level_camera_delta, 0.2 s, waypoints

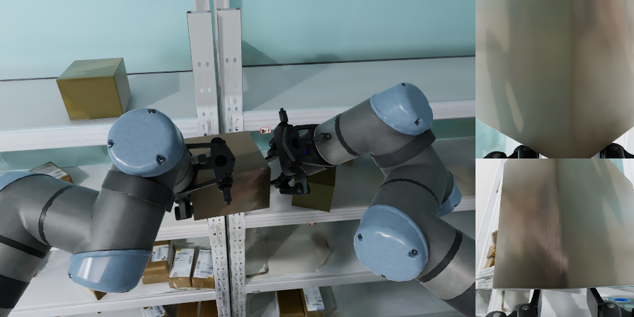R 58 390 534, -55 69 47, -17 -65 74, 48. L -115 394 489, -4 75 66, 17 66 -73, 47. Camera 696, -1 55 83, 100 2 0

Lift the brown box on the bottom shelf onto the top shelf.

R513482497500504500499 L519481506500505499499
